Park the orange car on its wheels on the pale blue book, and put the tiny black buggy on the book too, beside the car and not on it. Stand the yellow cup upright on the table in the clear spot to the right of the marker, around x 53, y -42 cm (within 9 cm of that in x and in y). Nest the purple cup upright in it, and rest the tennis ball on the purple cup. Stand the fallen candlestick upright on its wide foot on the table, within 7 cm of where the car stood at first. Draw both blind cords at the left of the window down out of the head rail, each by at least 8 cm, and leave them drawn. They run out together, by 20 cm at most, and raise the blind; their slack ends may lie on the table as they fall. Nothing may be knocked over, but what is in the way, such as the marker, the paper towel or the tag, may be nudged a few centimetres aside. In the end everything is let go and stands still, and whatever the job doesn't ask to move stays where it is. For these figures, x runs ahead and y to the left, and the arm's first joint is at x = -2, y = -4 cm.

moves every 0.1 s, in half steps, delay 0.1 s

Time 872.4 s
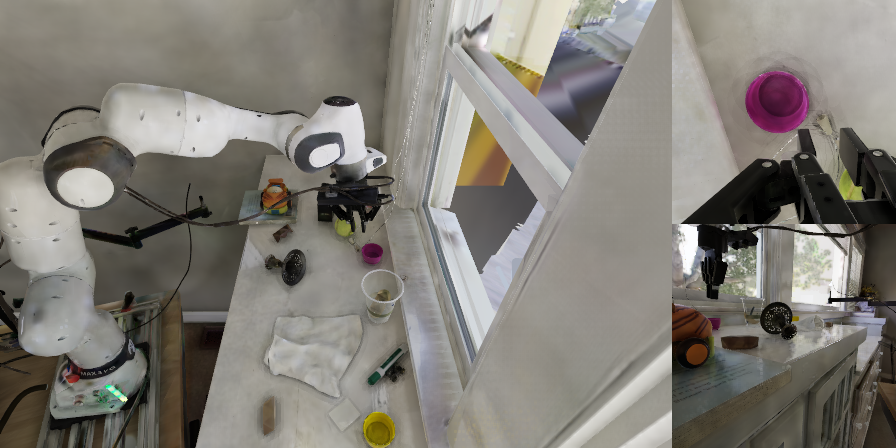C541 R513664432516599497403516520024e397578381

R498498496
hold
hold
hold
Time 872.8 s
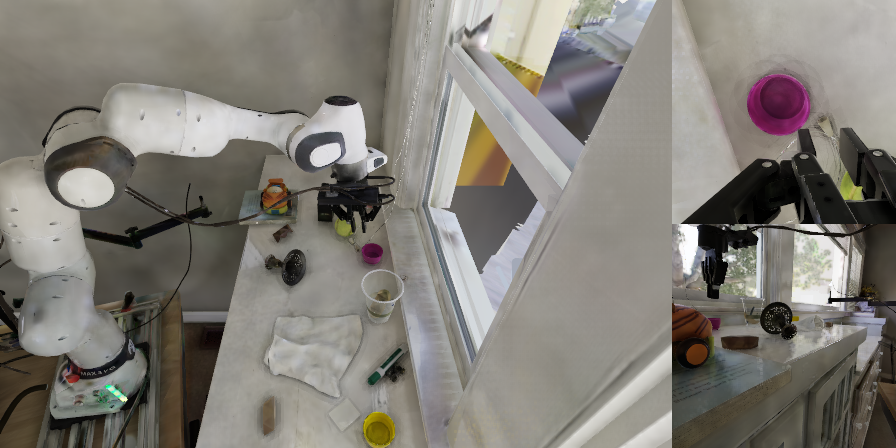C541 R514664431515599496403516520024e398578381

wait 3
R506528496
R516556493
R524578491
R528588493
R526588495
R522572497
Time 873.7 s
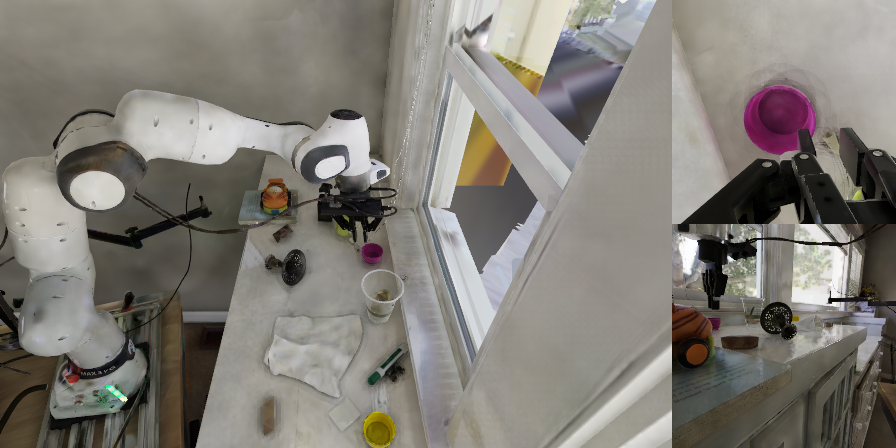C541 R515673430513599495403514520024e401580382

R518554499
R514534499502498494500
R512520497502498494500
R508512496502500494500
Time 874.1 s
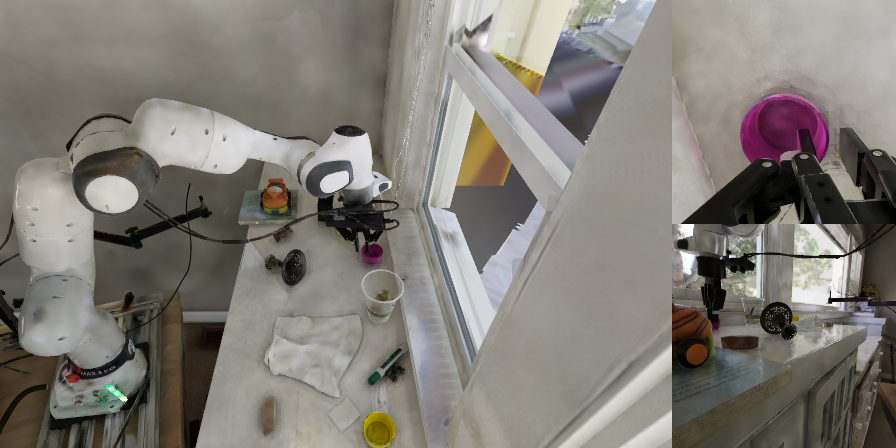C541 R517681430513599495403514520024e404582384

R508508496504500494500
R508508496504500494476
R506508496504500496476
R506508498504500496479
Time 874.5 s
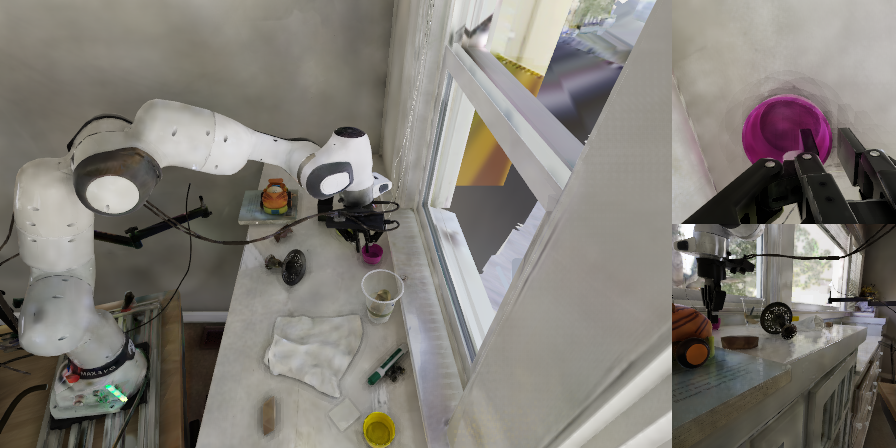C541 R517681430514599495403514520017e404582384

R506506498504500496488
R504506498
R500506498
R496506498
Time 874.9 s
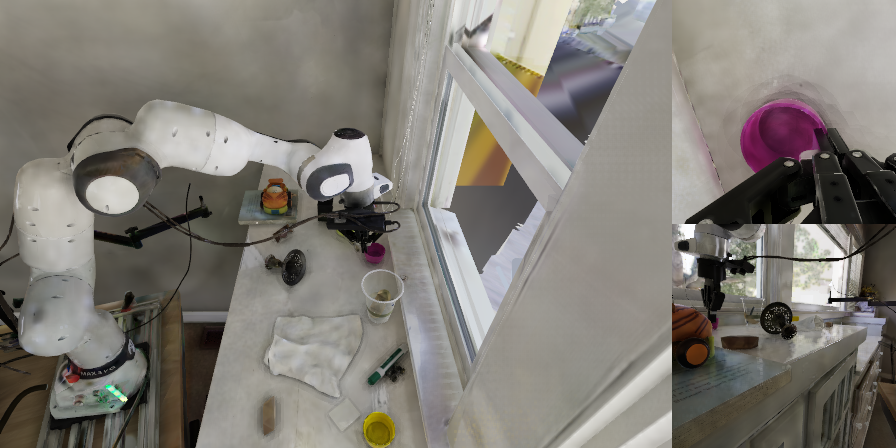C541 R519681430516599496403516520004e404582383

R492506498
R492506500
R492506500
R492506500
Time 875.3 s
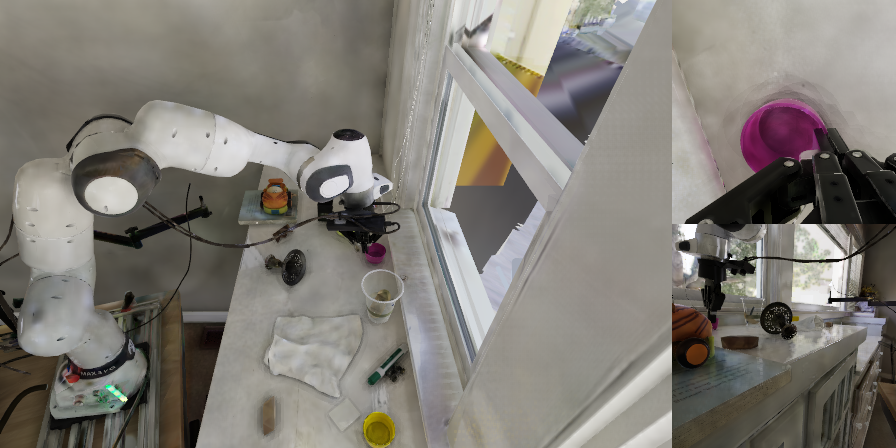C541 R519682430516599497404517520004e404582383

R482486509
R471466519
R460434498498506502497
R451402475498514502497
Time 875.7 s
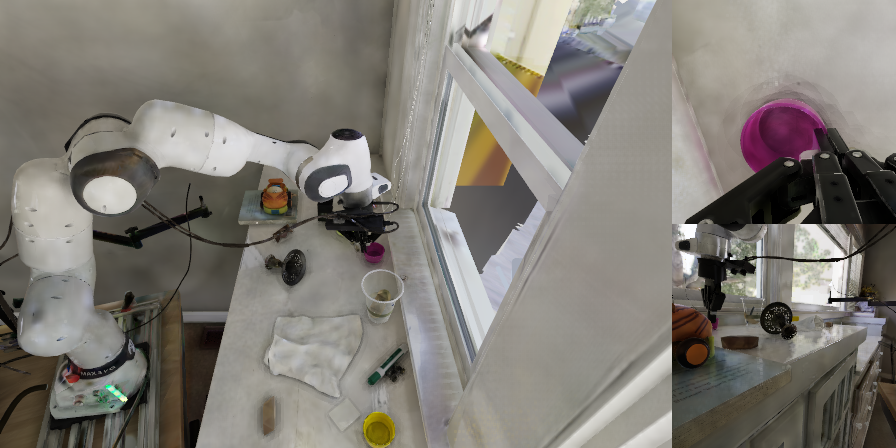C541 R517681431516599497403516520004e403581383

R445378435498526500497
R437366407500536500497
R448396421500530500497
R442402415500532500497
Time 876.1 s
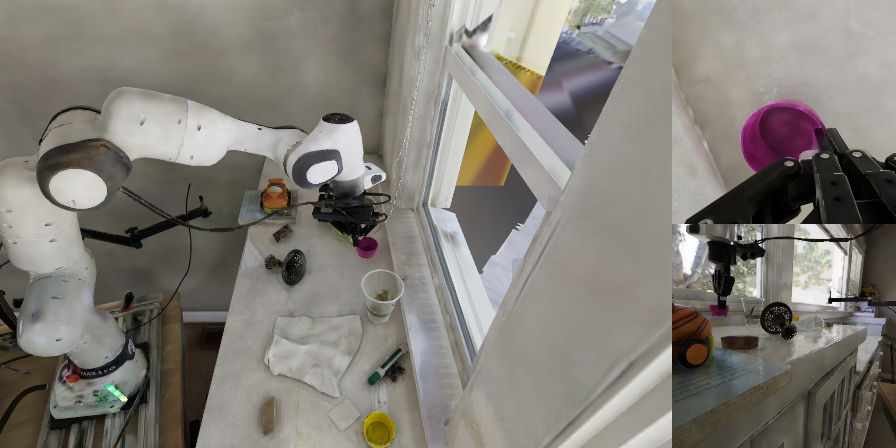C541 R511669423515599495406516529004e395576379

R438404413500536500497
R435398399500540500497
R432388386502544500497
R442400389502542500497
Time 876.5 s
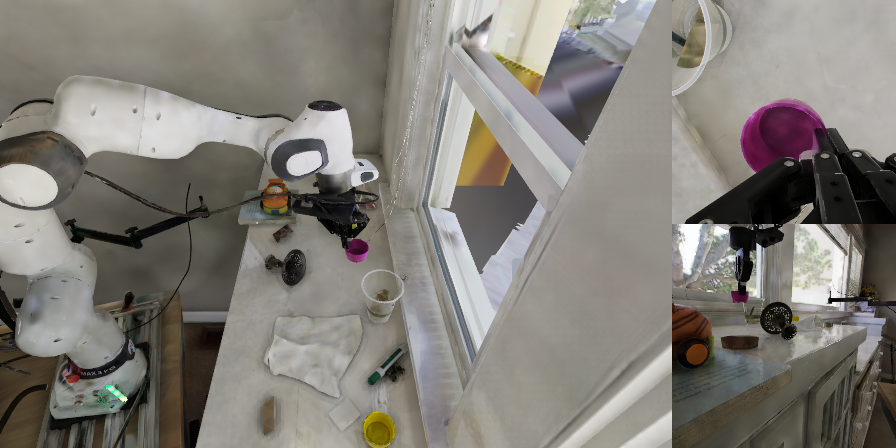C541 R504658410514599492412516544004e384571374

R451416395502538498497
R459432406502534498497
R471450434500526500497
R479460433500526500497
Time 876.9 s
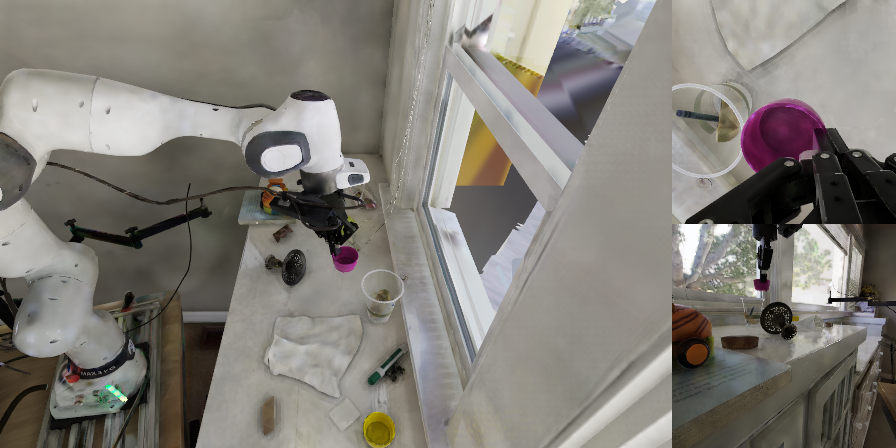C541 R498648394513599490421516559004e374568369

R488466425500526500497
R493468410500528500497
R494468424500524500497
R500474422498524498497
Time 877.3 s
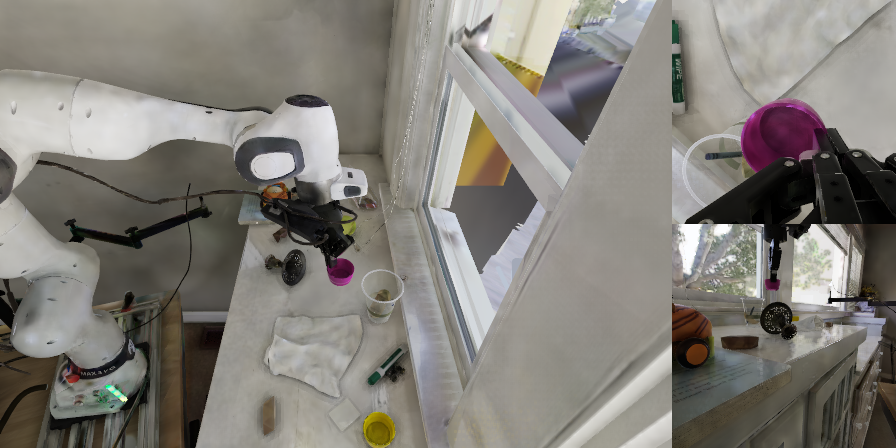C541 R496647383511599490427515567004e372568367

R504480422498526498497
R510486412498528498497
R512486426498524498497
R522492425498524498497
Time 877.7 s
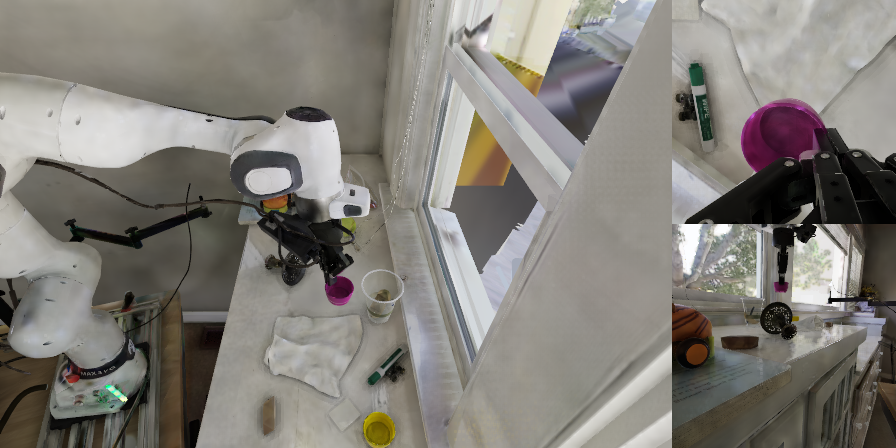C541 R496648372509599489435514575004e371568365

R532500426496526498497
R542508418496528498497
R543506434496522496497
R551510433496522496497
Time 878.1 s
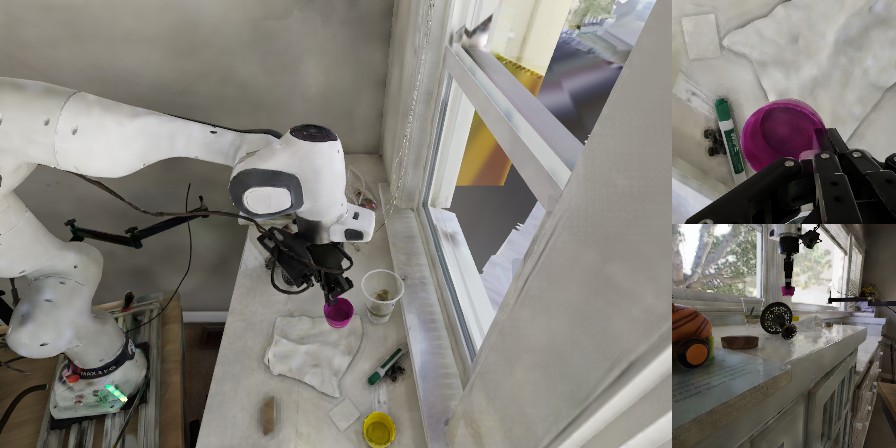C541 R496651361507599488444514582004e373568364

R560510431496524496497
R566514423496528496497
R561506437496522496497
R565510435496524496497
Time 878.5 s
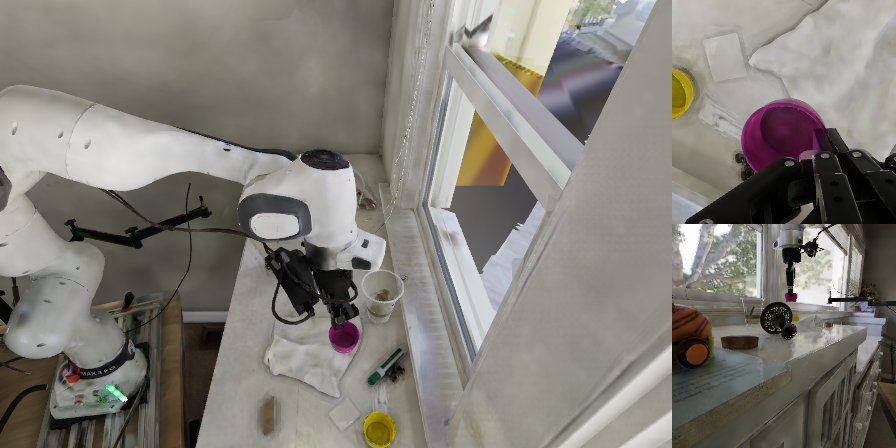C541 R500657351506599487453514587004e378569364

R567510433496524496497
R570512429498526496497
R563508437498522496497
R563506445498522496497
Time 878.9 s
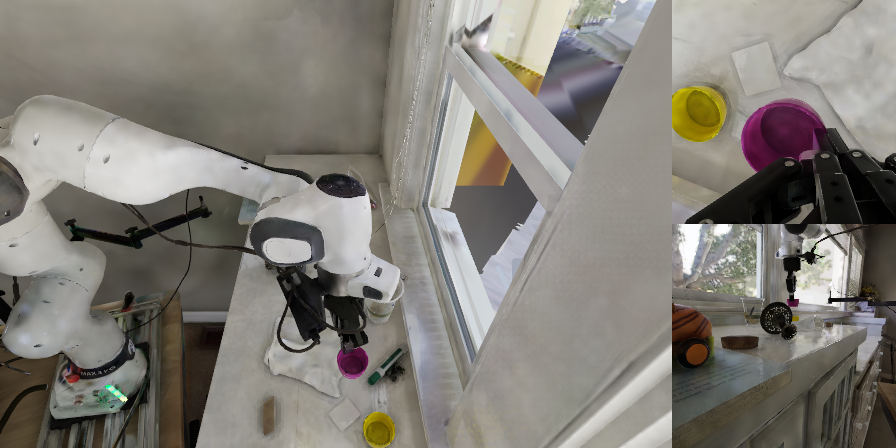C541 R504662342504599486462515591004e385571363

R558502455498520496497
R556498461498518496497
R554494465500516496497
R552490471500514496497
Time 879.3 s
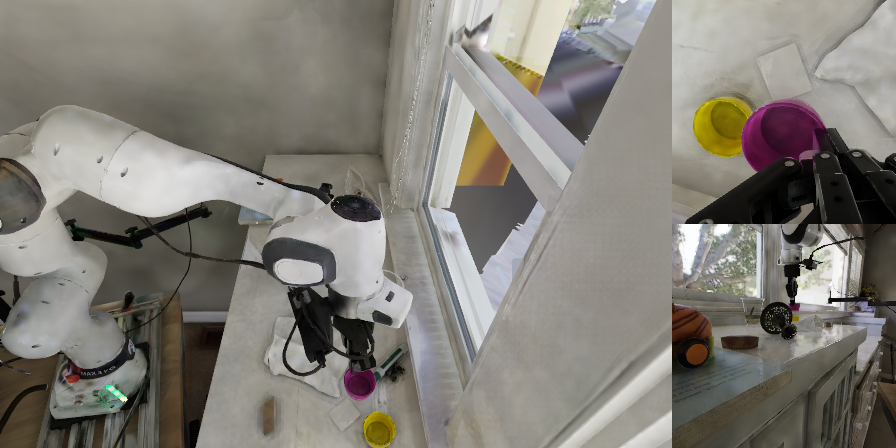C541 R508666335502599485469515594004e390573363

R547488474500512494497
R545486478498510494497
R543486480498510496497
R541486482498510496497
